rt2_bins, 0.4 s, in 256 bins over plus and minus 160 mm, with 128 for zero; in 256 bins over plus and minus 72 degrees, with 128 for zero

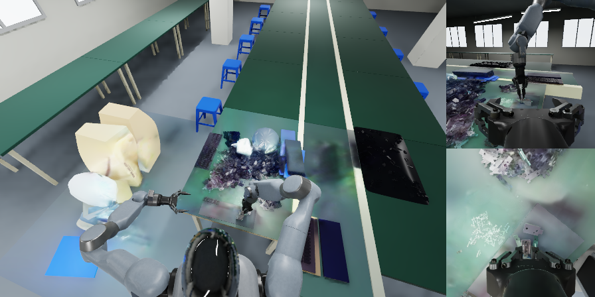R 446 -151 15, -7 18 -98, -92 -39 0, 16. L 438 193 183, 0 -99 -17, -100 0 0, 103. Camera -45 -37 1284, 64 2 -77, 1 -100 -2

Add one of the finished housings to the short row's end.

0 128 128 133 128 128 128 233 128 128 128 128 128 128 0
